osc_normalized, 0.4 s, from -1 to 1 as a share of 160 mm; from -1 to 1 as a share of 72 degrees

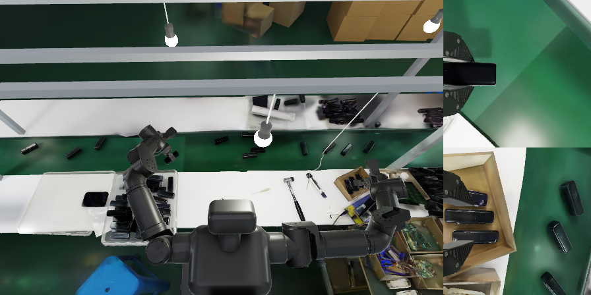R 393 -771 94, 45 -13 -88, 11 -97 20, 52. L 584 319 61, 10 -11 -99, -72 -69 1, 31. Camera -140 30 1341, 52 -1 -85, -2 -100 0

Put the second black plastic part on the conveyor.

[0.000, 0.000, 0.000, 0.000, 0.000, 0.000, 0.05, 0.008, -0.005, -0.225, 0.003, -0.004, -0.100, 0.73]
